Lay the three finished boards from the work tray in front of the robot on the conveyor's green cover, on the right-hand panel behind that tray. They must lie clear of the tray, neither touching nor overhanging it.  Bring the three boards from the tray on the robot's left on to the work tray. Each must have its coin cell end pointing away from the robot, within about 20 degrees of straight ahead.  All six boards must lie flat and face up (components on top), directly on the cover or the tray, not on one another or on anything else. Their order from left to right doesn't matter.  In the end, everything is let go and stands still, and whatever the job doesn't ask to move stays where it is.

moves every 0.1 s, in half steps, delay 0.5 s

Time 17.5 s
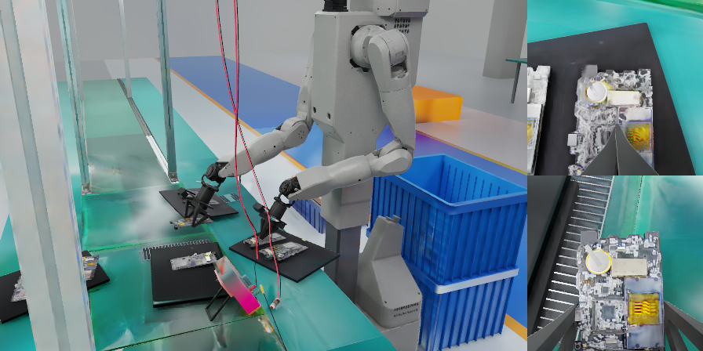C520 R428705668451583472451500587072e537637750 L498719662449578464442500582000e629646697 E500564

L504502500
L504502500
L503502499
L503502499
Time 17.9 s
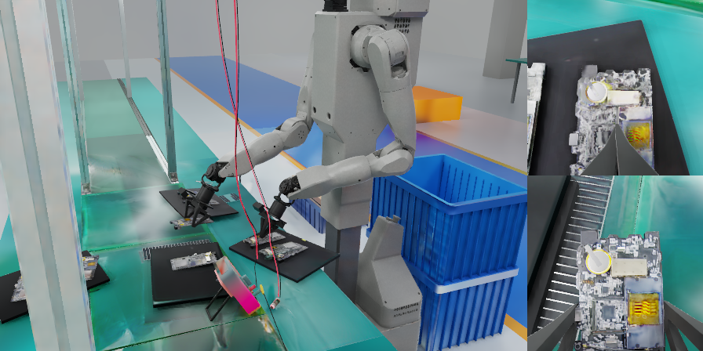C520 R428705668451583472451500587072e537637750 L498718663449579465443499582000e629647695 E500564

hold
L503480499500500500540
L503458497500500500540
L514454476498502499540
L528466453497504497540
L546492424493504495540
L556508411492504494530
L555514423492506494513
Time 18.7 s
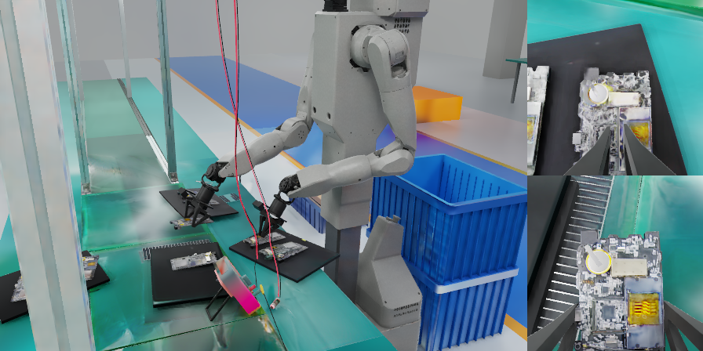C520 R428705668451583472451500587072e537637750 L498715663449579465443500582022e630646695 E500564

L546512435493506495500
L532506455497504497500
L522504468497502497500
L510502487e509496478
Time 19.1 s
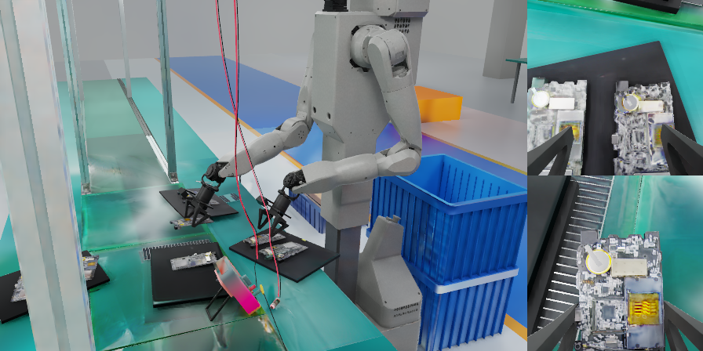C520 R428705668451583472451500587072e537637750 L503710653450579464445503583082e636646690 E500564

Le506498485
hold
hold
hold
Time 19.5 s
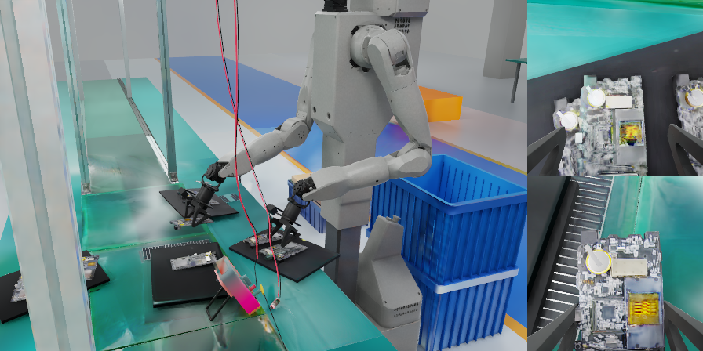C520 R428705668451583472451500587072e537637750 L512712640452579462447508585090e642644680 E500564

L499512502501498503500
L502524501
L506534502502498501500
L504534502
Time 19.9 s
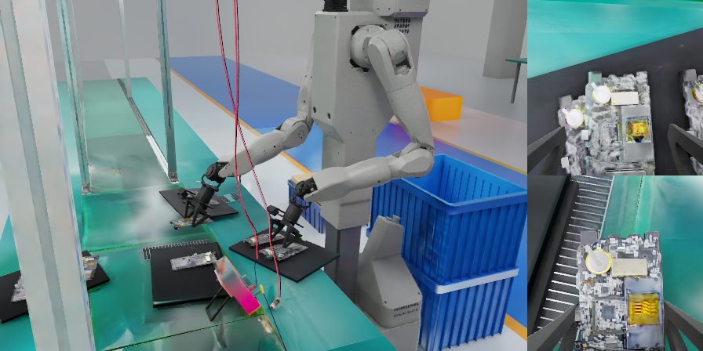C520 R428705668451583472451500587072e537637750 L513713640452580463449508585090e643644678 E500564

L499524502
L497518501
L496510500
L496504500
hold
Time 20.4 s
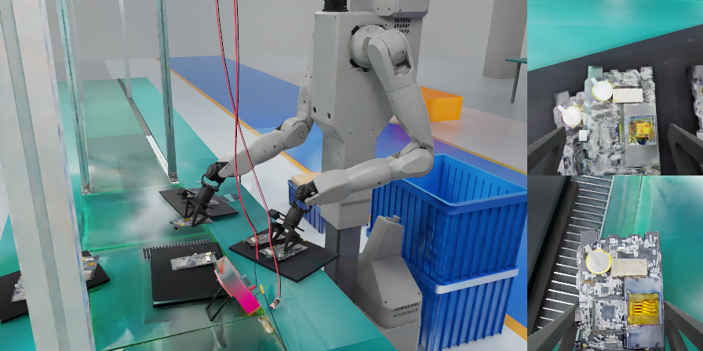C520 R428705668451583472451500587072e537637750 L514717640452579463447507584090e643644679 E500564

hold
hold
hold
hold
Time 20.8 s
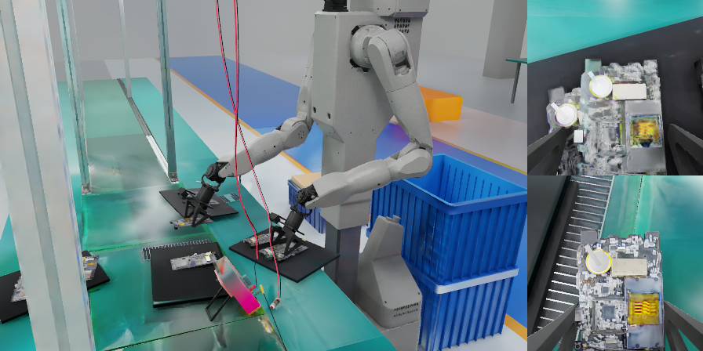C520 R428705668451583472451500587072e537637750 L514720639452579462447507584090e642644679 E500564

hold
R490500483 L499500502502498501494
R479500466 L499500502502498501494
R476494458 L498500504502500501488
R484490455499498502500e461476480 L500500506500500500488
R494492467e471486497 L500500504500500500488
R496498494 L501498503500500500488
R485504522 L502478501500500500488
R492512520 L499456502500500500494
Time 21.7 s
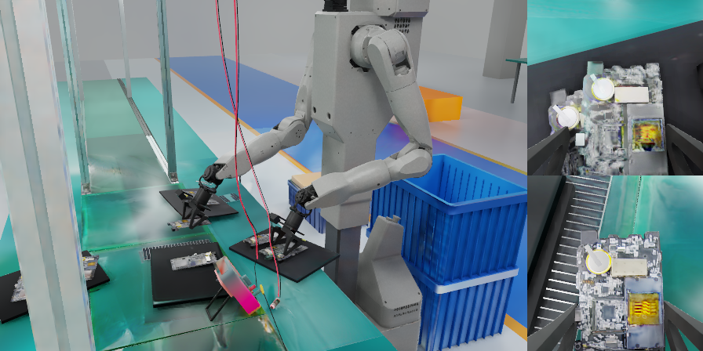C520 R425707666451583474452499587072e534635748 L514720639452579462446507584082e642644679 E500564

R498510514e485502520 L473434513498502504494
R498508510e482502523 L452424521500502506494
R491506516 L424442538501502509504
R490502513 L400458550501504513500
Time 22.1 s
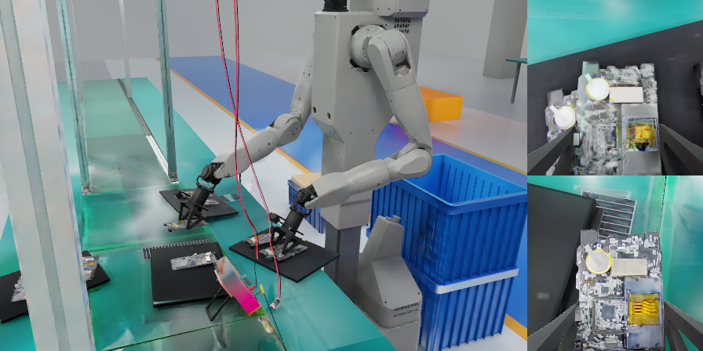C520 R425702657451582470450501586072e529632744 L513720639451579462446507584072e642644679 E500564

L405478547502504512500
R506496492 L424486532500502511500
R504498495e482498517 L448492516499500508500
Re480498518 L465494507
